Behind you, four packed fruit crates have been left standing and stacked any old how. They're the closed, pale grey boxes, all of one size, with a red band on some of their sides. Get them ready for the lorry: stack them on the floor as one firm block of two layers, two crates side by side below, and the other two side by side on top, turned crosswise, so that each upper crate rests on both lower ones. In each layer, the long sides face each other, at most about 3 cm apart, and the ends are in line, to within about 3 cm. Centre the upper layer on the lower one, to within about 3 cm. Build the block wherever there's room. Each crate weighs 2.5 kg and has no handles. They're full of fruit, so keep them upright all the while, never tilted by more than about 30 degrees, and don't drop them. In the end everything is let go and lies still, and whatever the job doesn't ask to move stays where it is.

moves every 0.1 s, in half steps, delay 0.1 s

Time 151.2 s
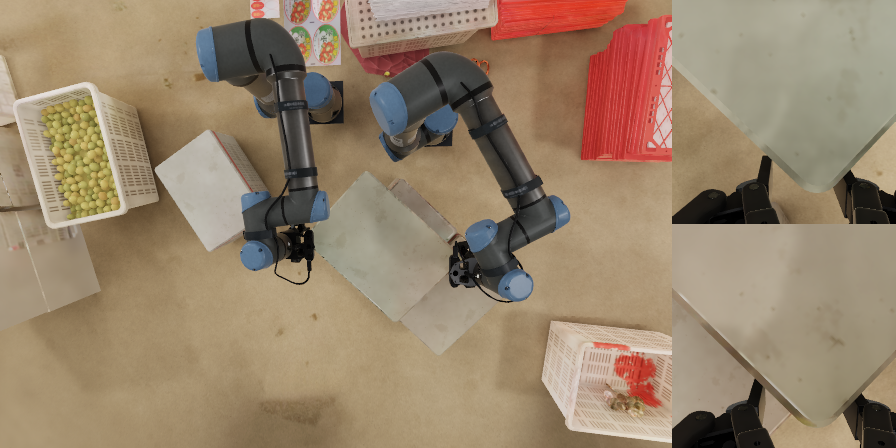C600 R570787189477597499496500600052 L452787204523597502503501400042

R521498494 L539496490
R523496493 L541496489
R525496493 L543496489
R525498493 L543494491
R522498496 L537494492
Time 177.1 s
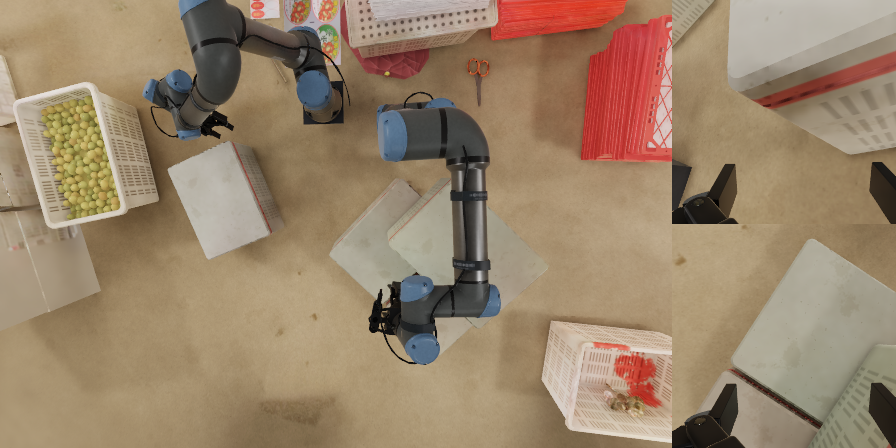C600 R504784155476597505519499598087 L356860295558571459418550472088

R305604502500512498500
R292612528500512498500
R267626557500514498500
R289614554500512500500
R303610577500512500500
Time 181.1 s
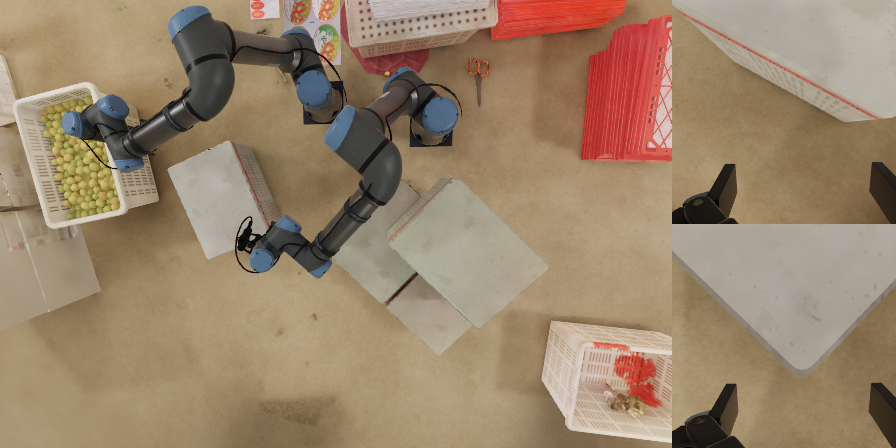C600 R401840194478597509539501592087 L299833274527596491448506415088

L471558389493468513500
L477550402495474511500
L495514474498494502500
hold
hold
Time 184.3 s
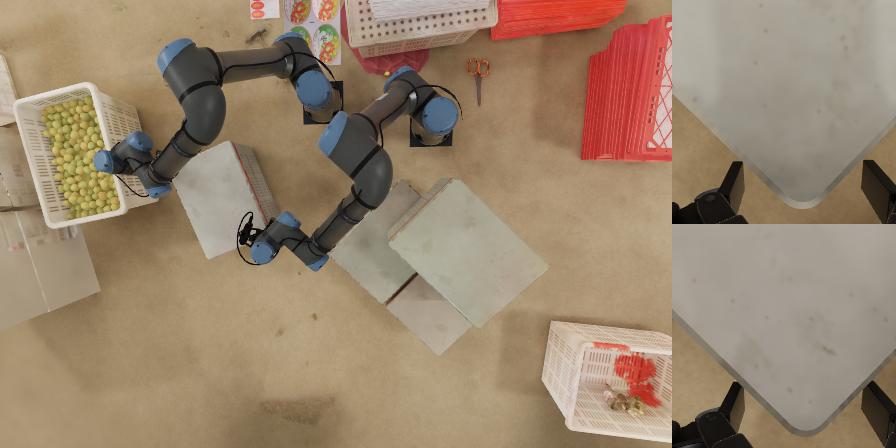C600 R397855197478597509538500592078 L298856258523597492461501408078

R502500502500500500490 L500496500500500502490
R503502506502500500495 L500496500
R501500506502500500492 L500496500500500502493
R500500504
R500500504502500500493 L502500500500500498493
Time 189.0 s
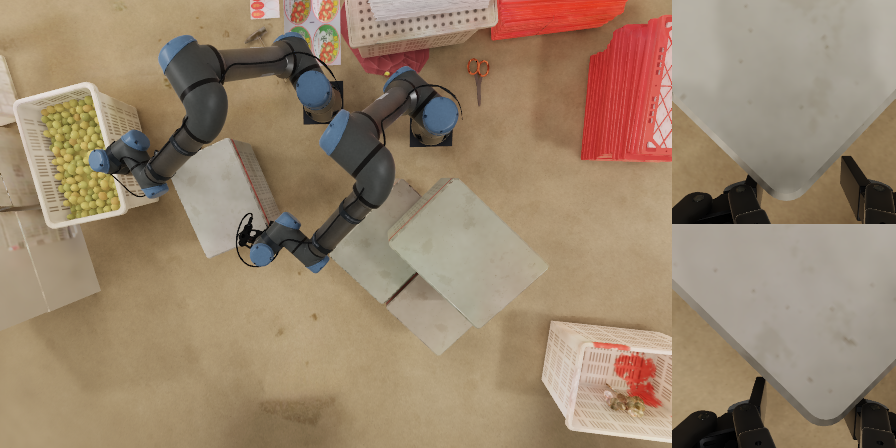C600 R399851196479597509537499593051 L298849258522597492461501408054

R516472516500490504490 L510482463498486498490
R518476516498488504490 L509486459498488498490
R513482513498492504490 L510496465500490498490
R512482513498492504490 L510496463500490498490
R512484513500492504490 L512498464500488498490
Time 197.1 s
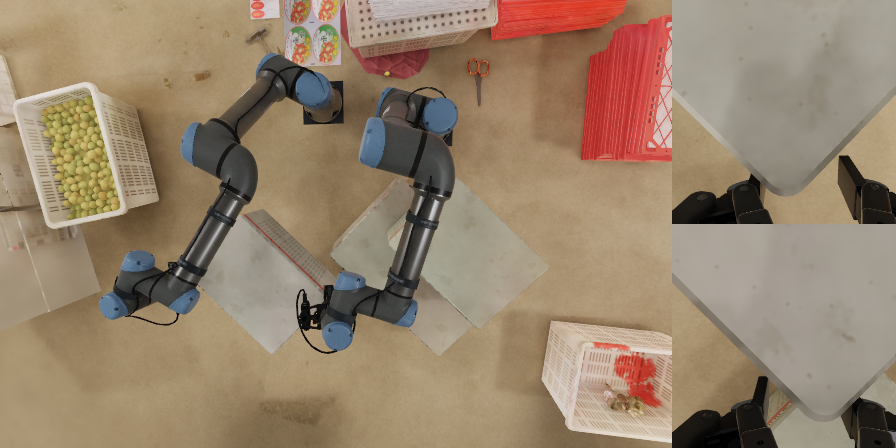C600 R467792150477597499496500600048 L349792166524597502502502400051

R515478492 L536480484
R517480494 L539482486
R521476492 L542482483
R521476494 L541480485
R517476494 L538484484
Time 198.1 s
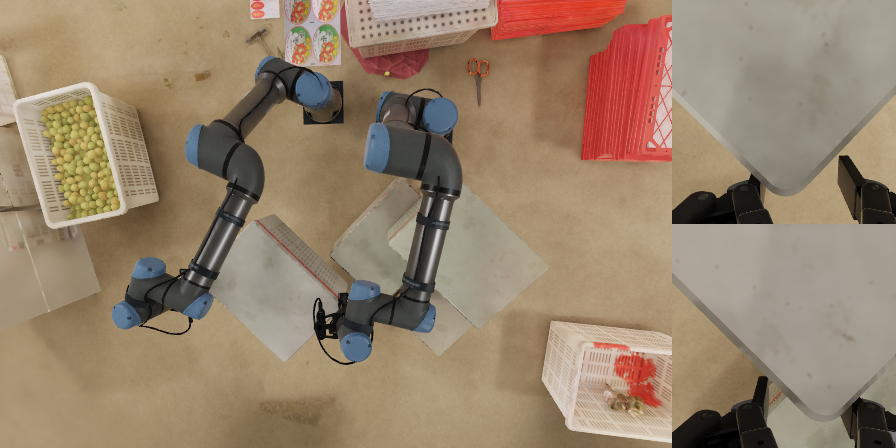C600 R479789146477597499496500600048 L362788162524597502502502400051

R520482496 L541488487
R520484496 L541490487
R524484495 L545490489
R524484497 L545490489
R520486498 L541490489
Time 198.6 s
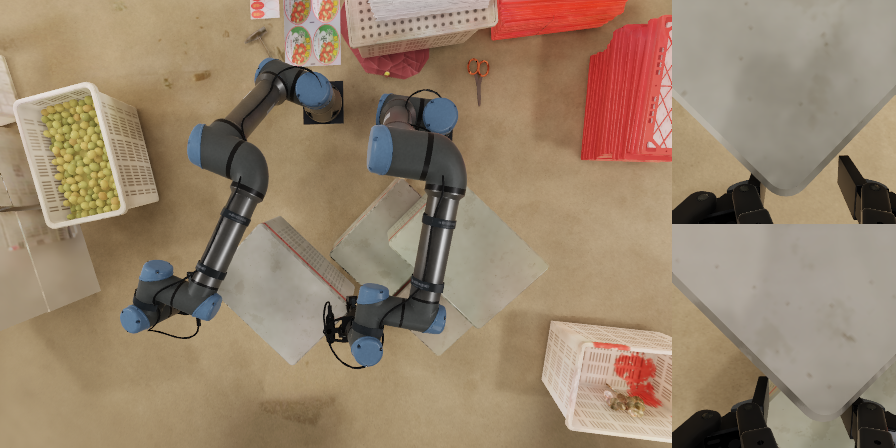C600 R486787144477597499496500600048 L368787160523597502502502400051

R520486498 L541490489
R522488498 L543492489
R524488497 L545492489
R524488497 L545492489
R520488498 L541492489
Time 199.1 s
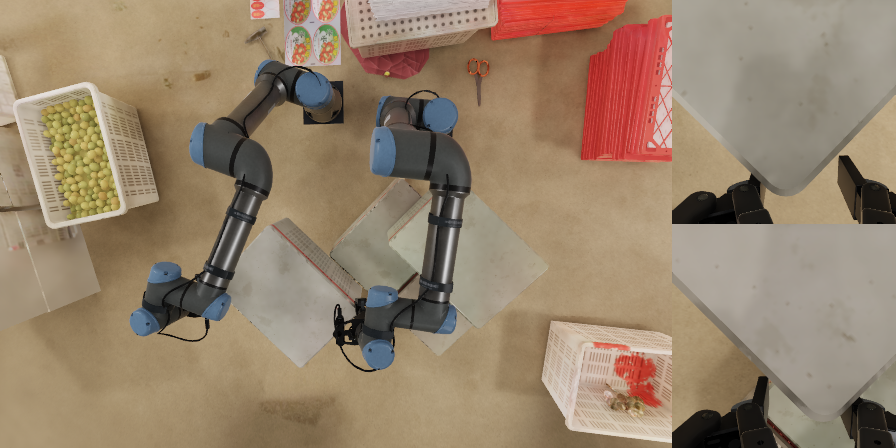C600 R493787143477597499496500600047 L375786159523597502502502400051

R522488498 L543492489
R522490498 L543494489
R524490497 L545494489
R524490497 L545494491
R520488498 L541492489
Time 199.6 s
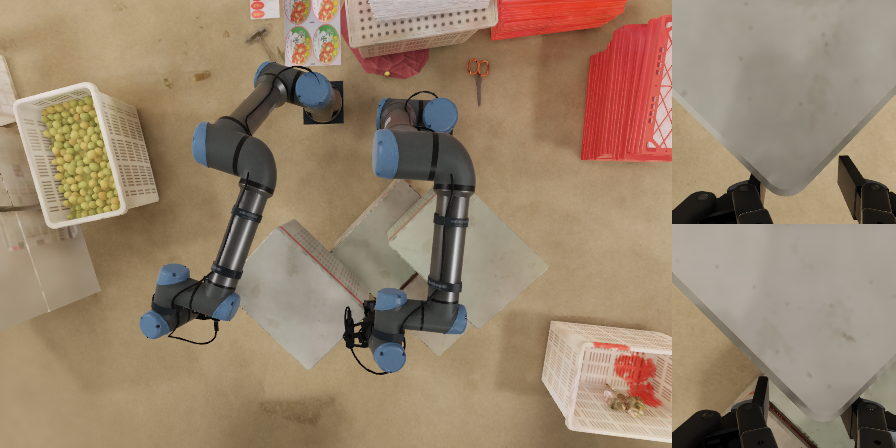C600 R500787141477597499496500600047 L382786157523597502502502400051

R520488498 L541492491
R520490498 L541494489
R524490497 L545494491
R524490497 L545494489
R520490498 L541492491
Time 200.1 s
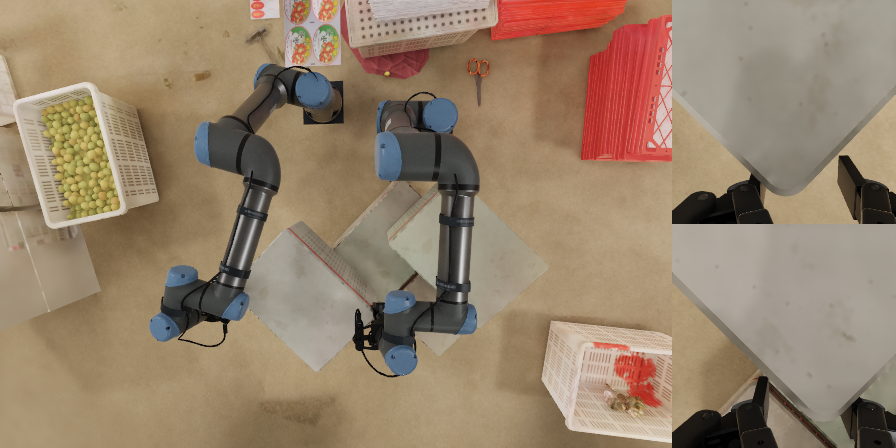C600 R507787140477597499496500600047 L389786156523597502502502400051

R520490498 L541494489
R522490498 L543494489
R526490497 L545494489
R524490497 L545492491
R520488498 L541492491
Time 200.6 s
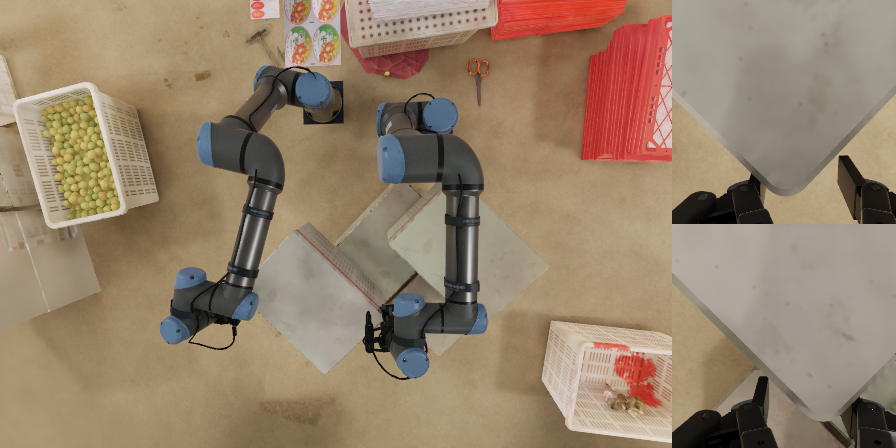C600 R514787139477597499496500600047 L396786155523597502502502400051

R520488498 L541494491
R522488496 L543494489
R524490495 L545494489
R524490495 L545494489
R520492496 L541494491
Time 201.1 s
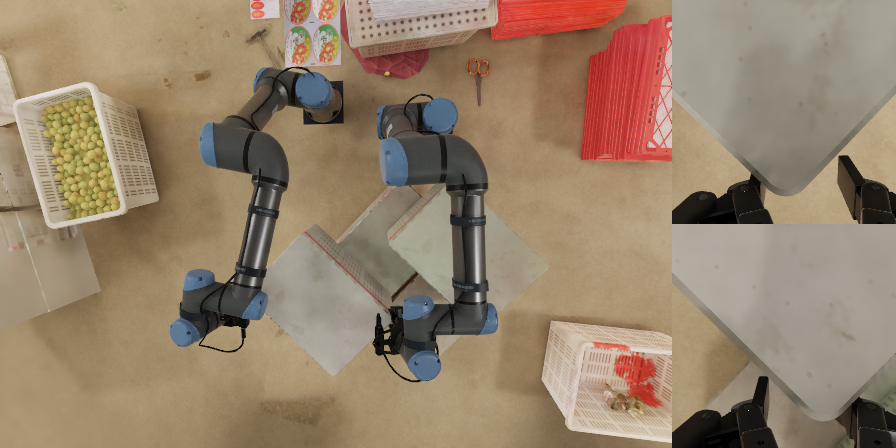C600 R520786138477597499496500600047 L403786153523597502502502400050

R520492496 L543494491
R522494496 L543494491
R524496495 L547496491
R523494493 L545494491
R519494494 L543494491
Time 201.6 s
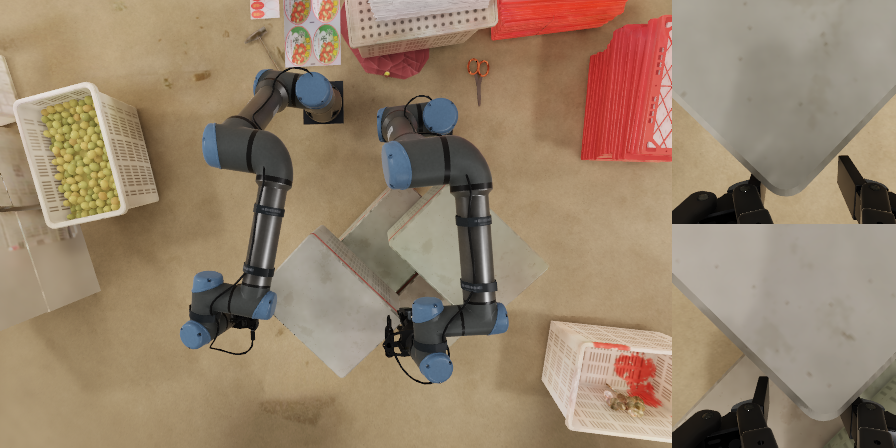C600 R527786136477597499496500600047 L410786152523597502502502400050

R519494494 L543494491
R522496496 L543494491
R524494495 L545494489
R524494495 L547494491
R521494494 L543494491
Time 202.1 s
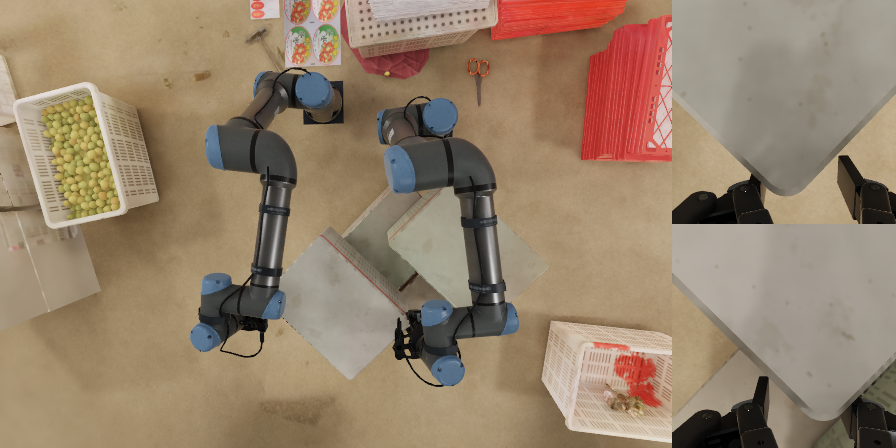C600 R534786135477597499496500600047 L417787151523597502502502400050

R521496494 L543494491
R521496494 L543494491
R524496495 L545494491
R524496495 L547494491
R522494496 L543494491
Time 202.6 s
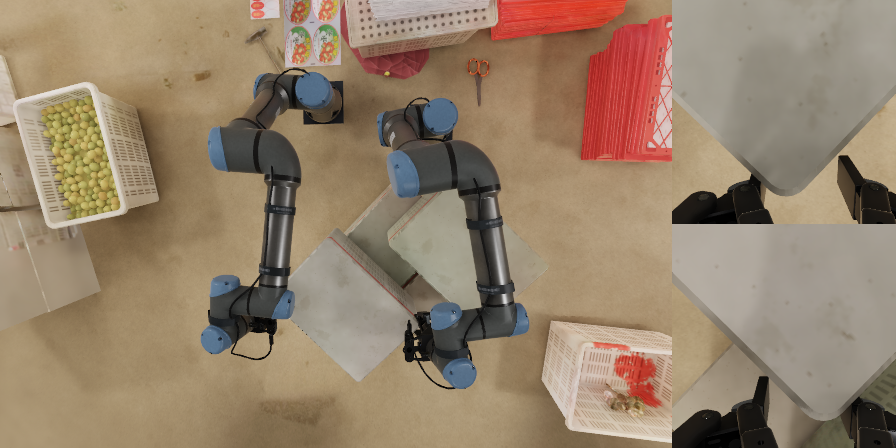C600 R541786134477597499496500600047 L423787149523597502502502400050

R522496496 L543494491
R522496496 L543494493
R523496493 L547494491
R523496493 L547496491
R521496494 L543494491
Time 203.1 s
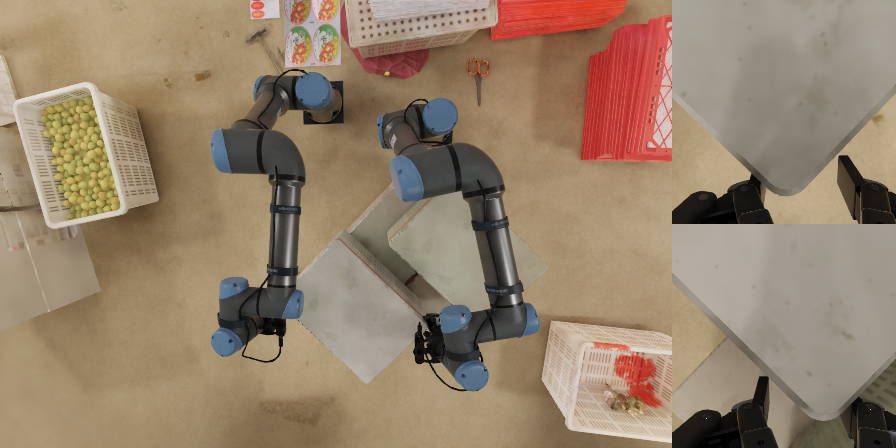C600 R548787132477597499496500600047 L430787148523597502502502400050

R522496496 L543496491
R522496496 L543494493
R524496495 L547496491
R524496495 L547496493
R522496496 L543494491
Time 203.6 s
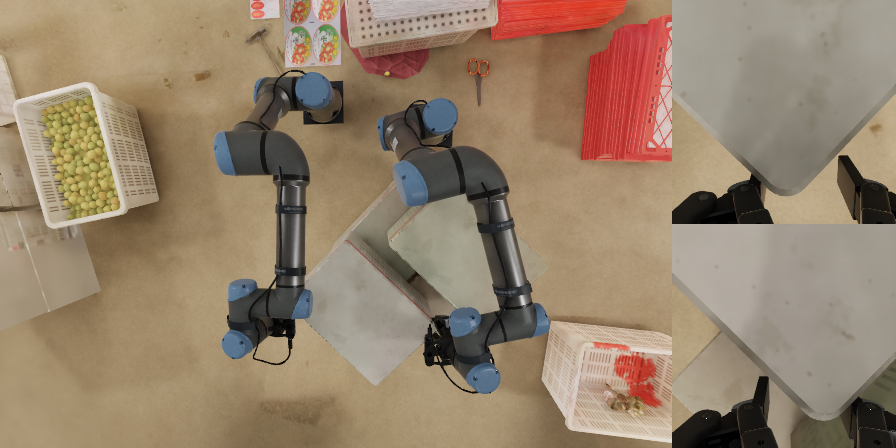C600 R555787131477597499496501600047 L437787147523597502502502400050

R520496496 L542496493
R517496494 L541494491
R519496494 L541496491
R518498496 L539496492
R514496496 L537496492
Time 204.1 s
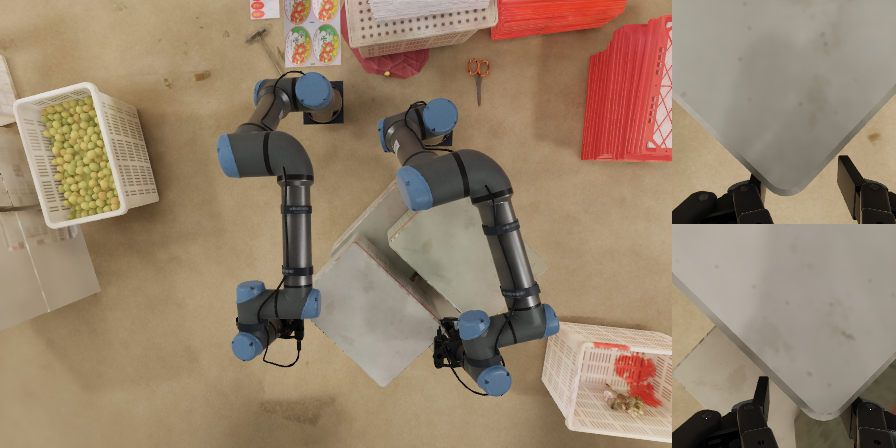C600 R561787130477597499496501600047 L444787146523597502502502400050

R512496497 L533498492
R508496497 L529498493
R506496497 L529498493
R506496497 L528496495
R506496497 L528496495
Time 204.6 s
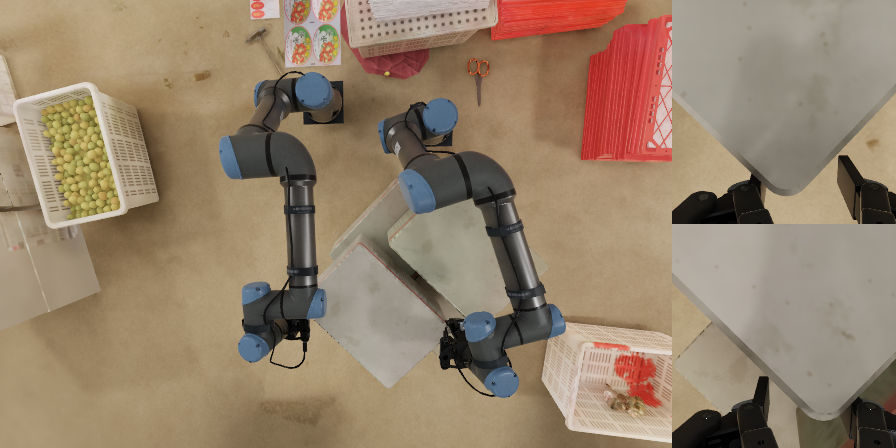C600 R565787129477597499496500600047 L447787145523597502502502400050

R504496498 L528498495
R502496498 L525498493
R502496500 L523498493
R500496500 L524498495
R500496500 L524496495
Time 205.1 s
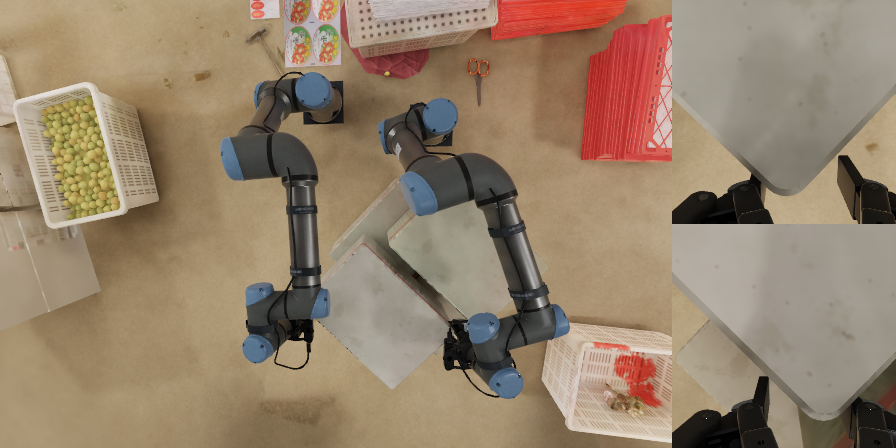C600 R568788129477597499496500600047 L450788144523597502502502400050

R500496498 L522496496
R498496498 L520496496
R498494498 L520496496
R498494498 L520496496
R498496500 L520496496
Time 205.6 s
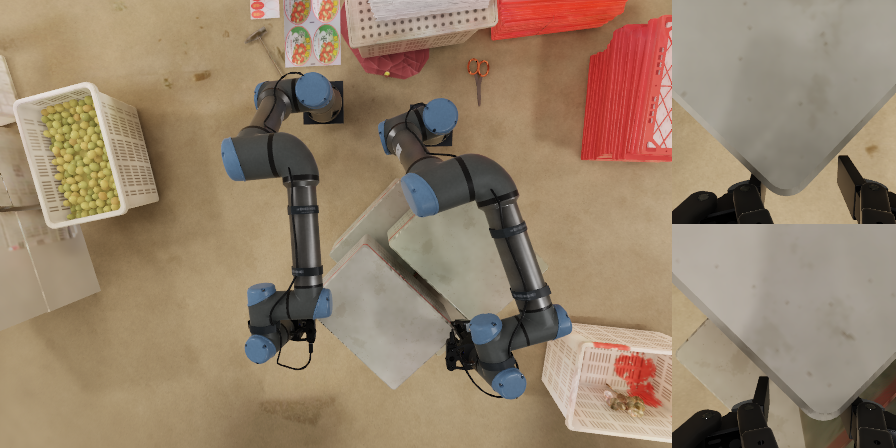C600 R569788129477597499496500600047 L451788144523597502502502400050

R496496500 L519498494
R498496500 L519498494
R498494498 L519496494
R498494498 L520496496
R496496498 L520496496
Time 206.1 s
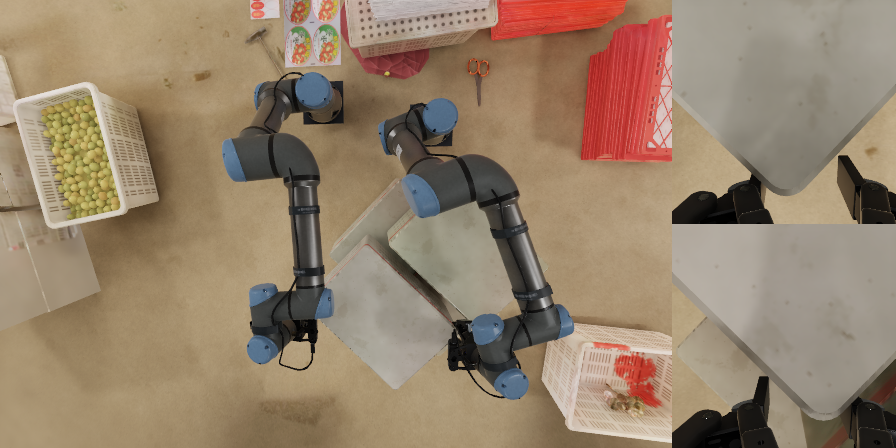C600 R570788128477597499496501600047 L452788144523597502502502400050

R498496500 L520496496
R496496500 L520496496
R496496500 L518496496
R492496499 L516496496
R492496499 L514496496
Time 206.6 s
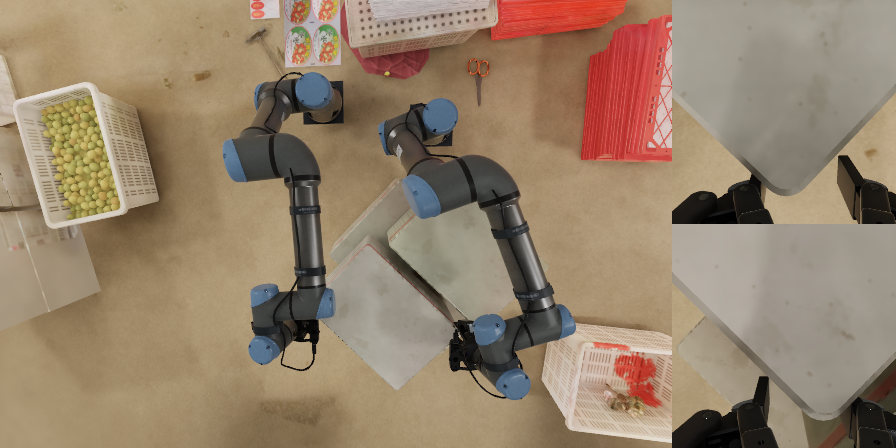C600 R571788128477597499496500600047 L453788144523597502502502400050

R492496499 L514496496
R490494501 L514496496
R490494501 L514496496
R490494501 L514496496
R490494501 L514496496
R496498498 L518500496
R502502498 L524504495
R504502498 L524504495
R504502500 L524504497
R502504500 L522504498
R502504498 L524504497
R502504498 L522502498
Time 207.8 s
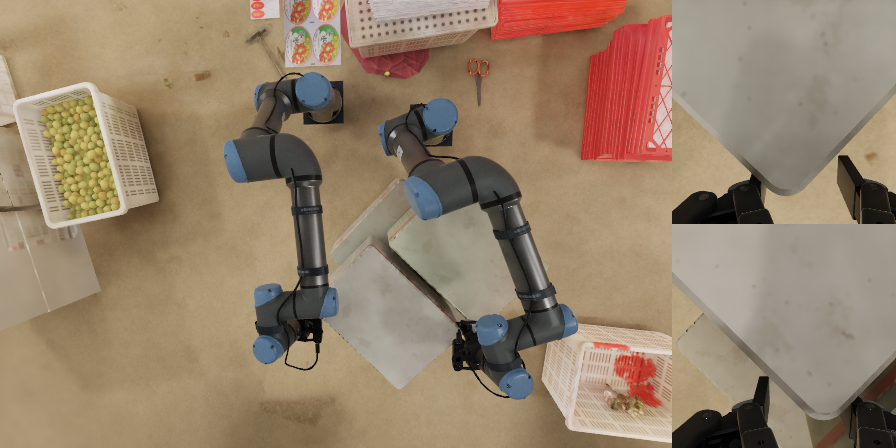C600 R574789128477597499496501600047 L456790143523597502502502400050

R502502498 L522502500
R502502498 L522502500
R498502498 L520498500
R498502498 L518498498
R496502500 L516498498
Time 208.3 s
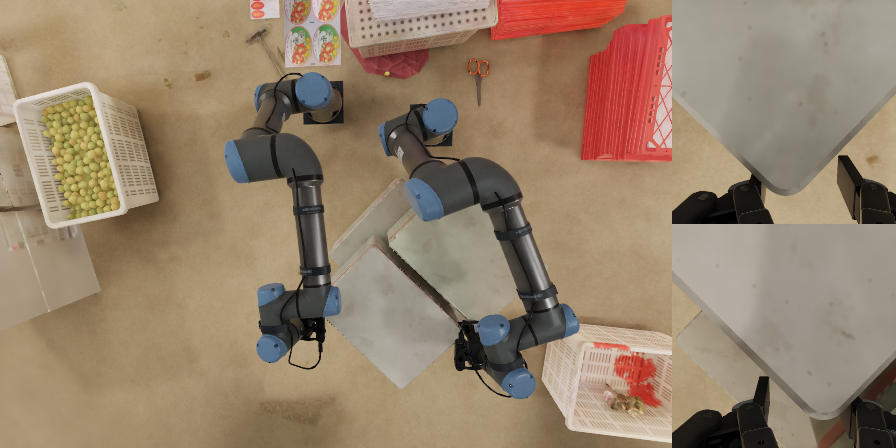C600 R575791127477597499496501600047 L458791143523597502502502400050

R494504501 L516500498
R494504501 L516500498
R494502501 L516498498
R494500501 L516498498
R492500501 L514496498
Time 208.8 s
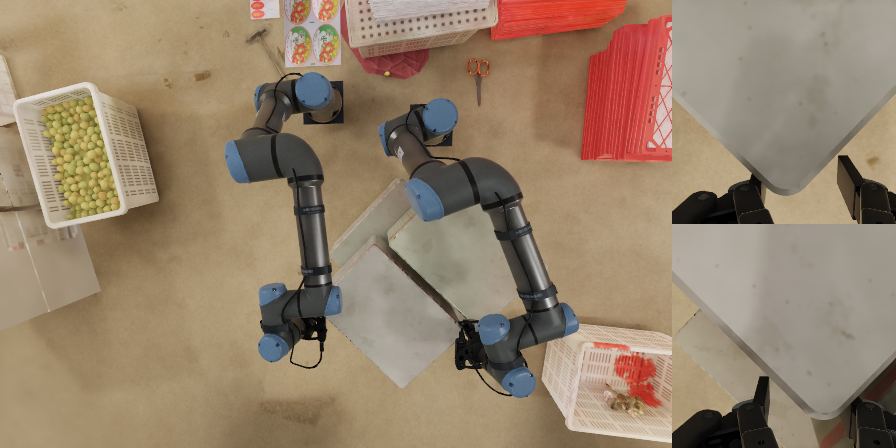C600 R576792127477597499496501600047 L458793143523597502502502400050

R492500501 L514498498
R492500501 L514496498
R492500501 L514498498
R492502501 L514498498
R492502501 L512500499
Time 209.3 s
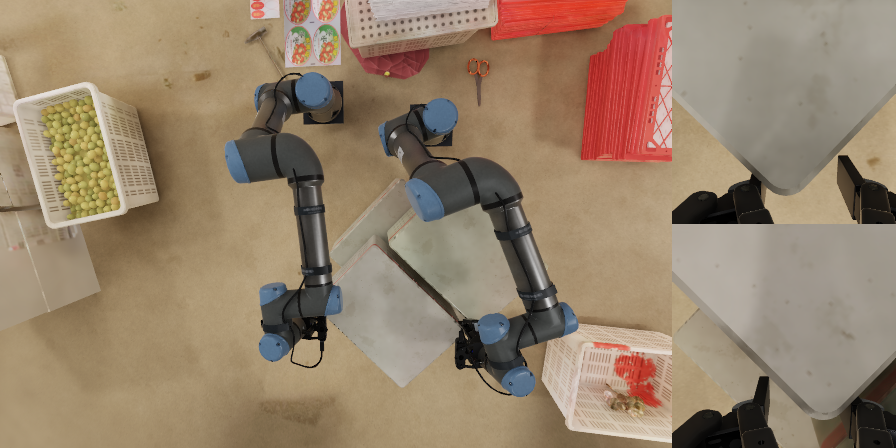C600 R576793127477597499496501600047 L458794143523597502502502400050

R492502501 L512498499
R492500501 L512498499
R492500501 L514496498
R492498501 L512494499
R492498501 L512494499
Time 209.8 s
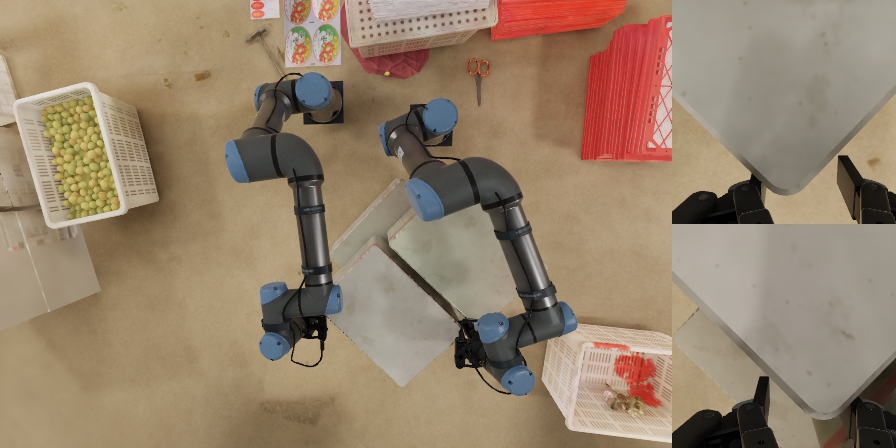C600 R576794127477597498496501600047 L458795143523597502502502400050

R492498501 L512494499
R492498501 L512494499
R492498501 L512494499
R492498501 L512494499
R492498501 L512494499
R492498501 L512494499
R492498501500502502514 L512494499498500498514
R492498501500502502514 L512494499498500498514
R492488501500502502514 L512494499498500498514
R494478501500500502512 L506496501500498500505
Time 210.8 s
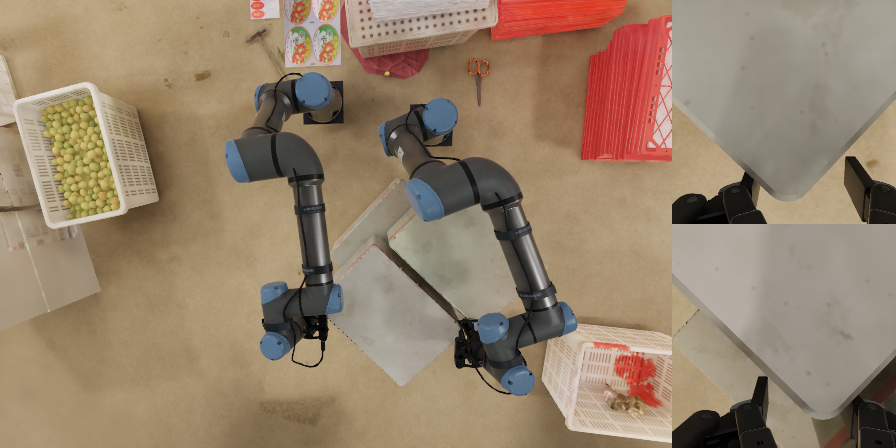C600 R575794127476597499497501600061 L460794143524597501502501400064

R498468500
R500468500
R500470500
R500470500
R500468500
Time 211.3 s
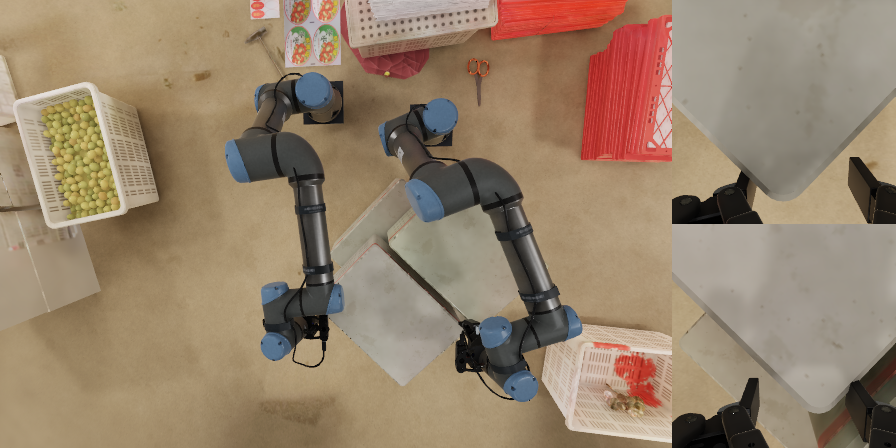C600 R575787127476597499497501600060 L460794143524597502503501400064

R502466500
R500478500
R500478502
R500476502
R502466500
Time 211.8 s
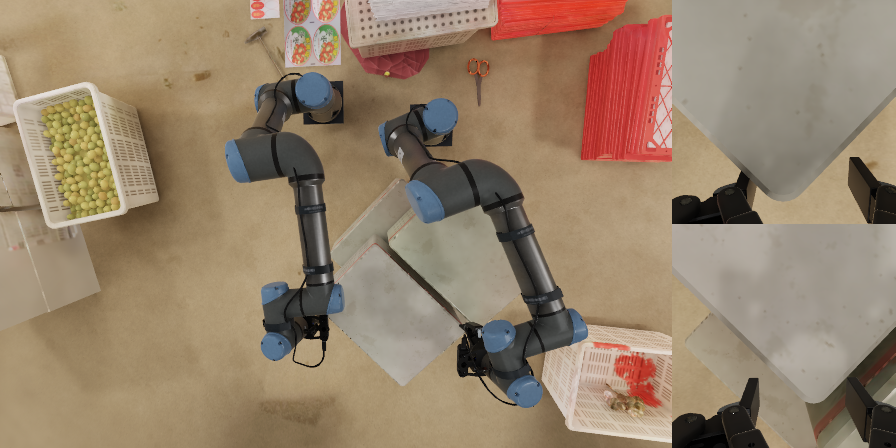C600 R575781127476597499497501600060 L460794143524597502503501400064

R502474500
R502486500 L502500500
L506498499
L508498499
L510498499
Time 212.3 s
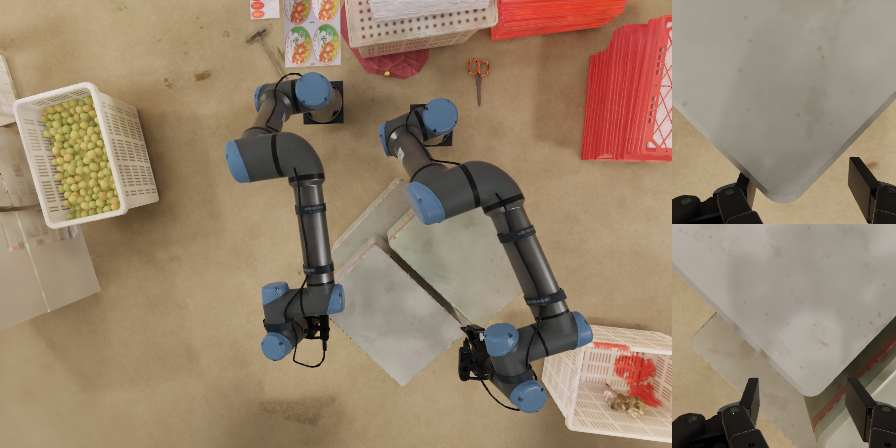C600 R575777127475597499497501600060 L460793143523597502503501400064

L512500497
L514498496
L514498496
L500500500
L500500500
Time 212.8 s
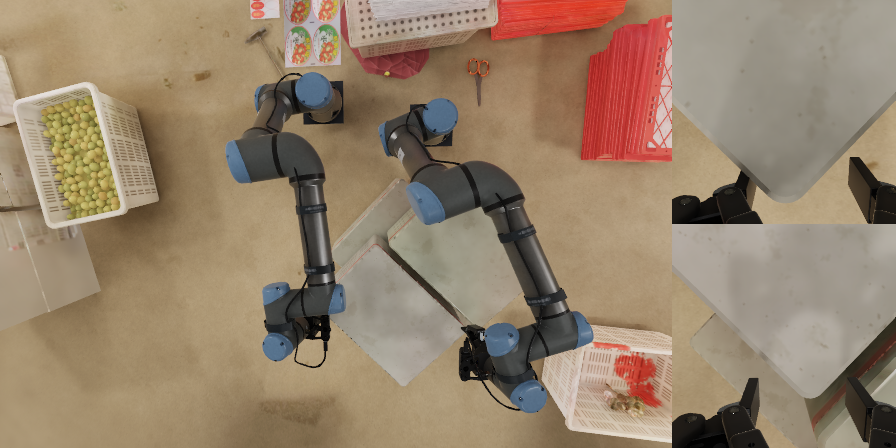C600 R575777127475597499497501600060 L461793143523597502503501400064

L494502503
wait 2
L502498500
L504498500
L506498499
L508498499
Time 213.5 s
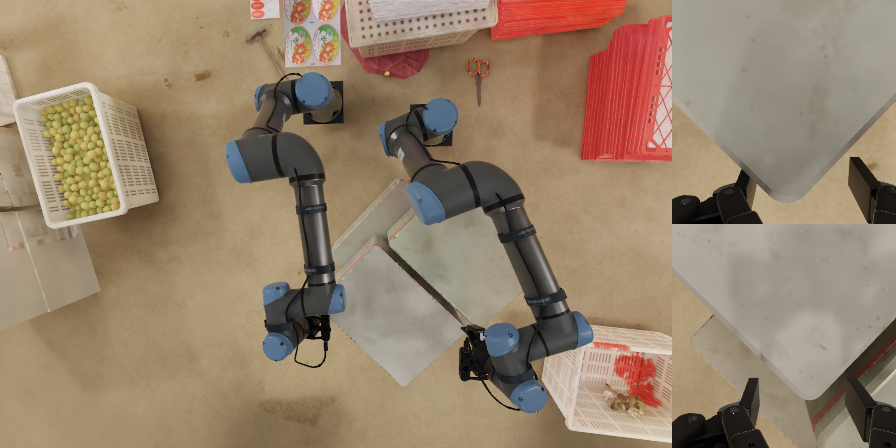C600 R575777127475597499497501600060 L461794143524597502503501400064

L508498499
L508500499
L510500499
L512498499
L512498499
L512498499
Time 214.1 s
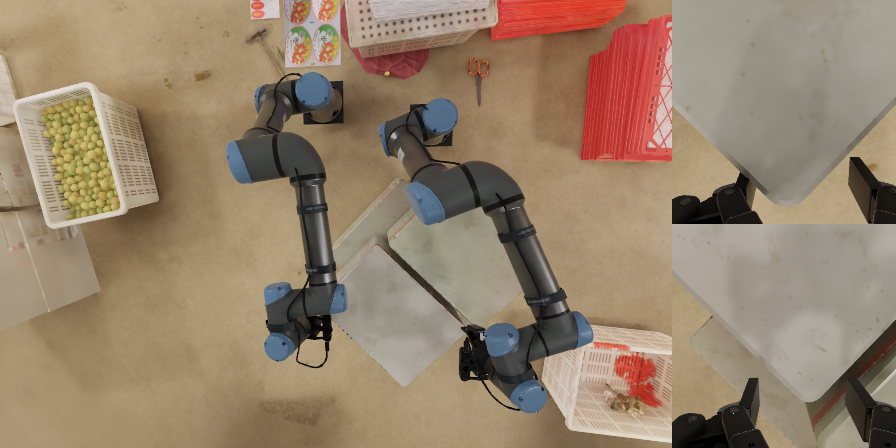C600 R575777127475597499497501600060 L462793143523597502503501400064

L512496499
L512496499
L512498499
L512500499
L514502498
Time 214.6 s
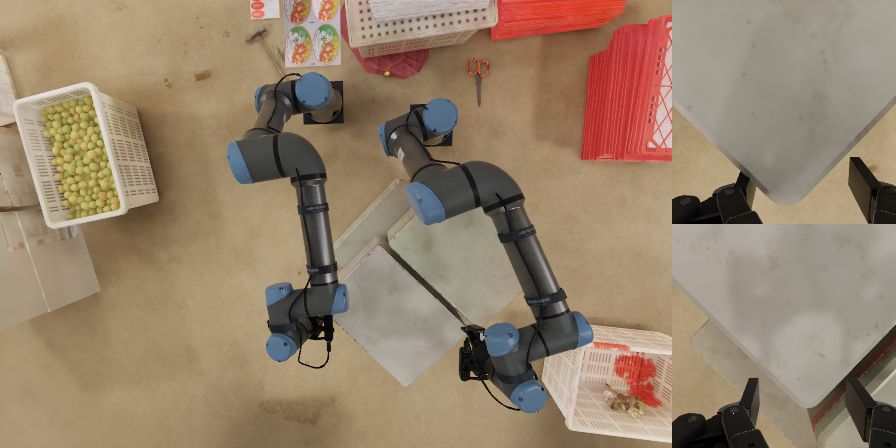C600 R575777127475597499497501600060 L464793143523597502503501400064

L514502498
L514502498
L516502498
L520502496
L514502498
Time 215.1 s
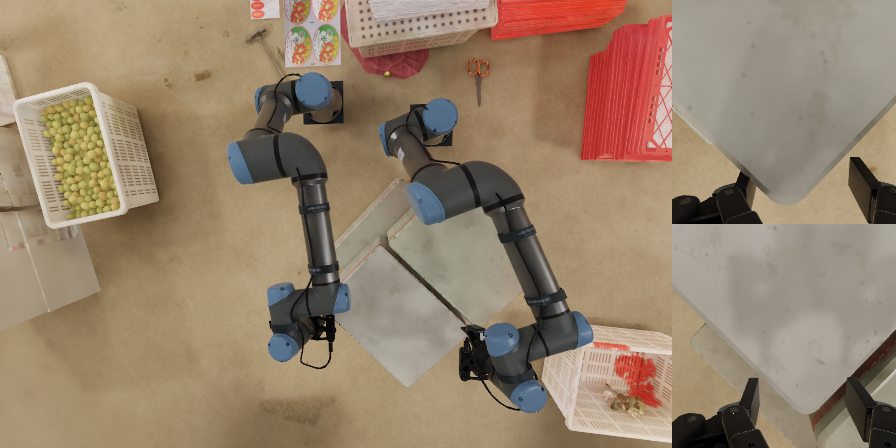C600 R575777127475597499497501600060 L465793143523597502503501400064

L514500498
L514502498
L514502498
L518500498
L514500498
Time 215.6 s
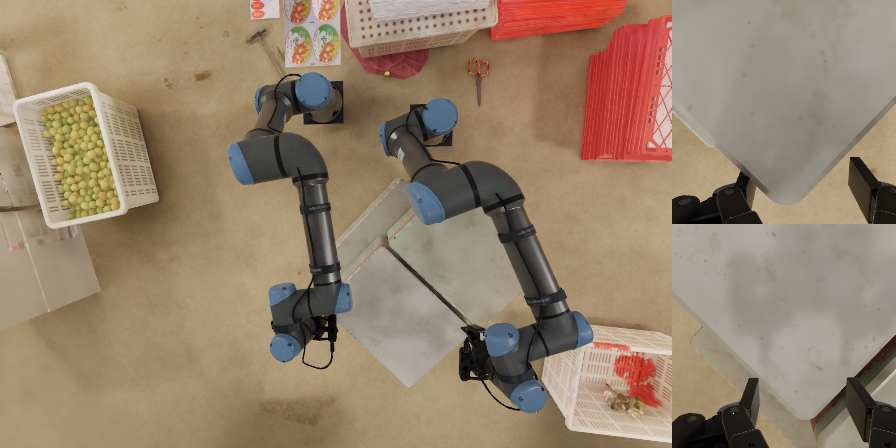C600 R575777127475597499497501600060 L466793143523597502503501400064

L514500498
L514502496
L514502496
L514504496
L514504498
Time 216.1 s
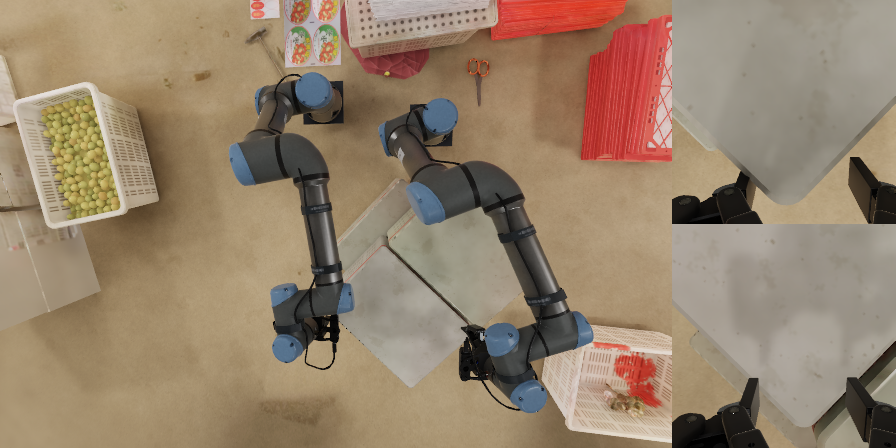C600 R575777127475597499497501600060 L468793142523597502503501400064

L514502498
L514502498
L512500499
L516500498
L514502498
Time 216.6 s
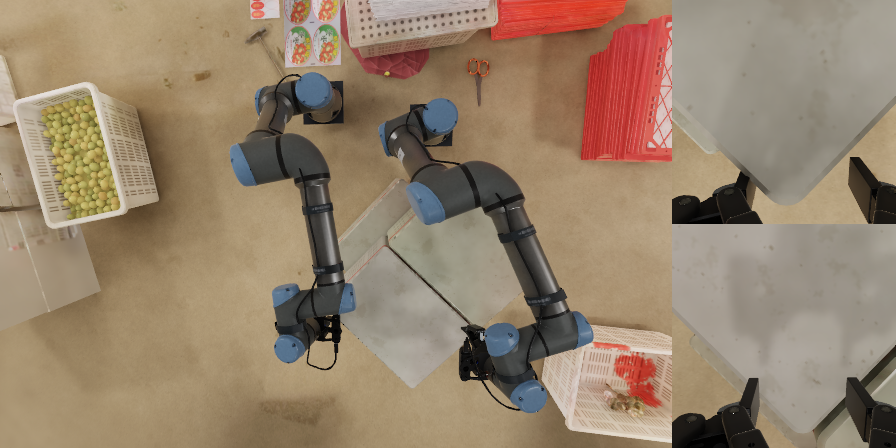C600 R575777127475597499497501600060 L469793142523597502503501400064

L514502498
L512496499
L508490499
L510478499500500500524
L508472499500500500524
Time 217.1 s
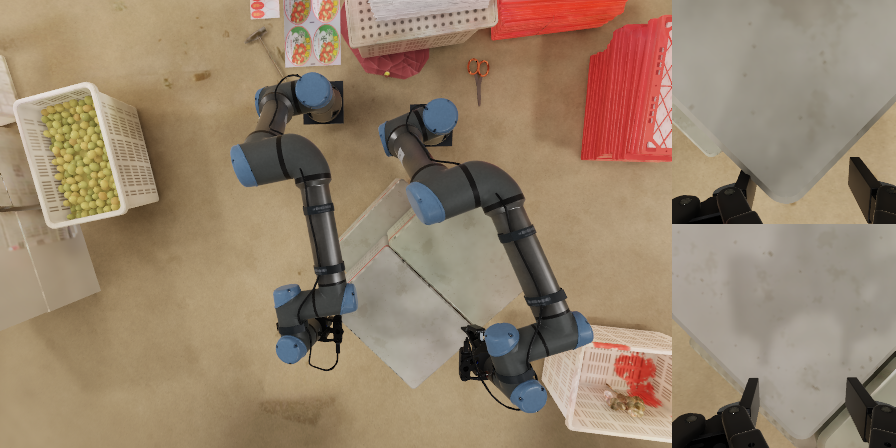C600 R575777127475597499497501600060 L470792142523597502503501400064

L506462499500500500524
L500462500500500500510
L500454498
L502450498
L502466498
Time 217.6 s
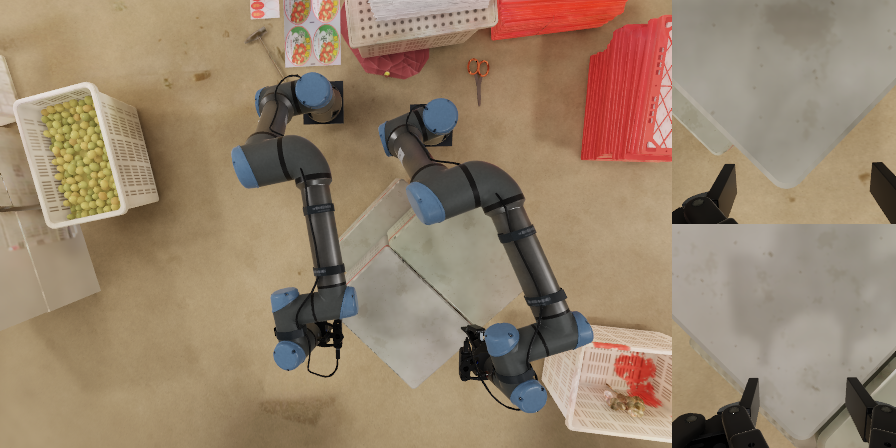C600 R575777127475597499497501600060 L471782142523597501503501400088

L500486500
L500504500
hold
L500500500
hold
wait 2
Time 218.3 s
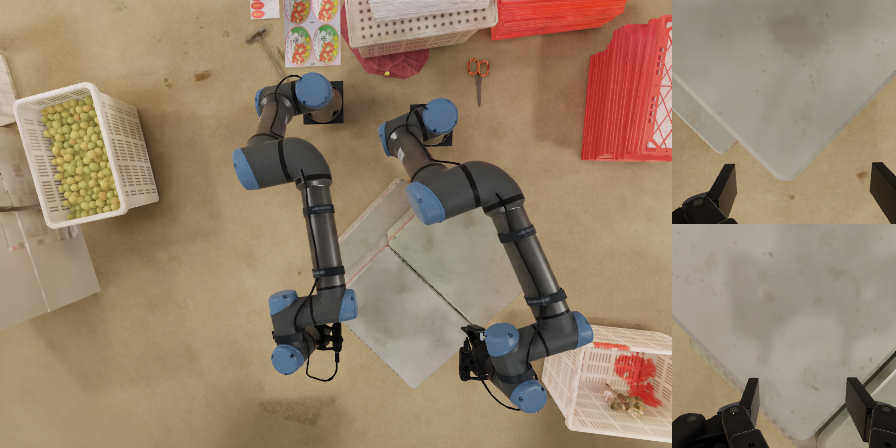C600 R575778127475597499497501600060 L471779142523597502503501400088

hold
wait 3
R500496500500500500527
R500492500500500500527
R500486500500500500527
R500484500500500500514
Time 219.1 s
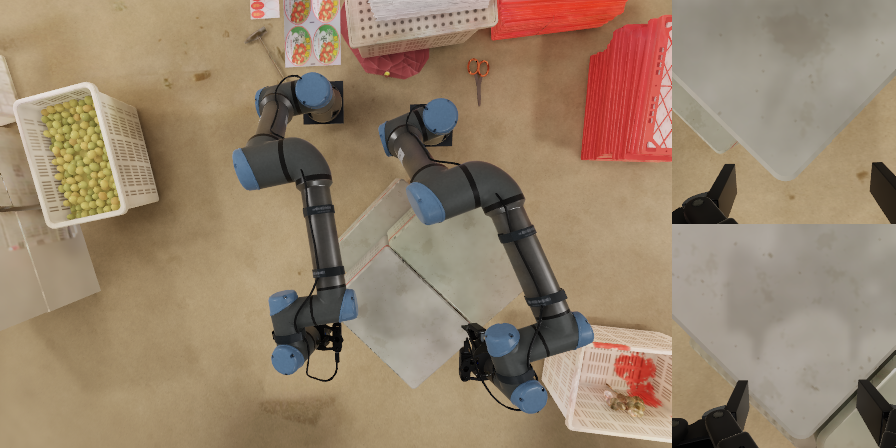C600 R575776128475597499497500600087 L471779142523597502503501400088

R500480500
R500480498
R500478498
R500478498
R500486500
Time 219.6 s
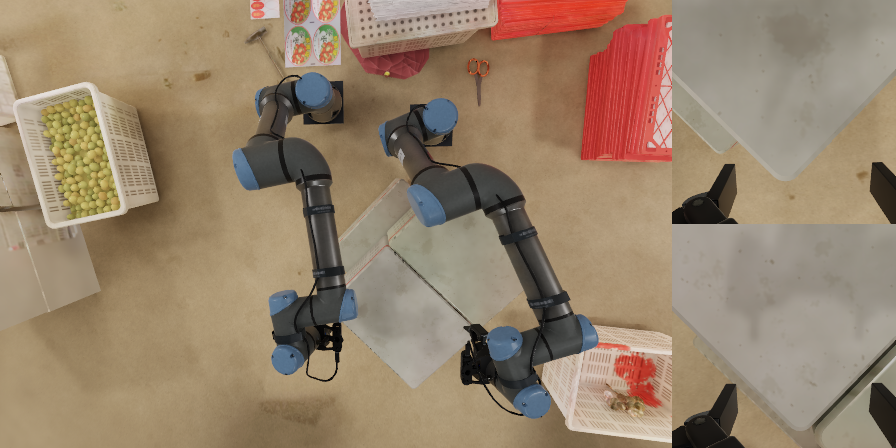C600 R575772127475597499497500600087 L471779142523597502503501400088

R500494500
hold
hold
hold
hold
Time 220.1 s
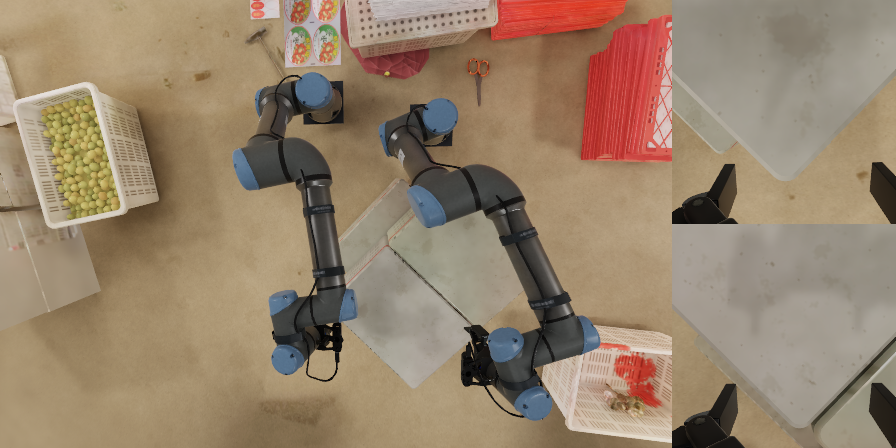C600 R575772127475597499497500600087 L471779142523597502503501400088

hold
hold
hold
hold
hold
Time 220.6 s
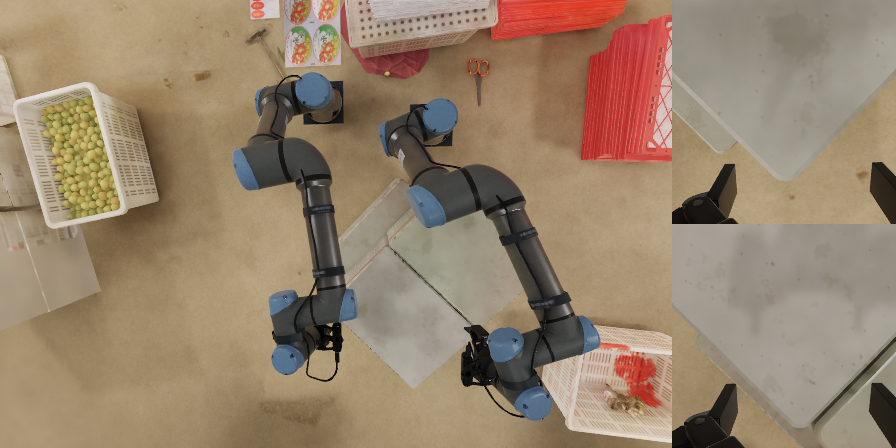C600 R575772127475597499497500600087 L471779142523597502503501400088

hold
hold
hold
hold
